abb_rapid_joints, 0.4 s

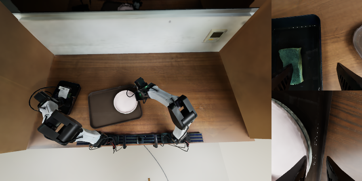R joints 36 109 69 -38 -9 23, 298 0 42, 7 26 -96, 26 -94 -23, 30. L joints 53 102 66 -33 29 66, 300 512 97, 57 -4 -82, -25 -96 -13, 69. Camera 21 32 913, 36 -1 -93, -3 -100 0
T_ROB_R: MoveAbsJ [35.5,109.1,69.2,-38.1,-9.1,23.2], vmax, fine, tool0;
T_ROB_R: g_MoveTo 30.4;
T_ROB_L: MoveAbsJ [52.8,101.7,66.4,-33.0,28.6,65.5], vmax, fine, tool0;
T_ROB_L: g_MoveTo 69.1;

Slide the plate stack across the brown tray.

T_ROB_R: MoveAbsJ [35.9,108.8,69.2,-38.1,-8.0,23.3], vmax, fine, tool0;
T_ROB_L: g_MoveTo 70.2;
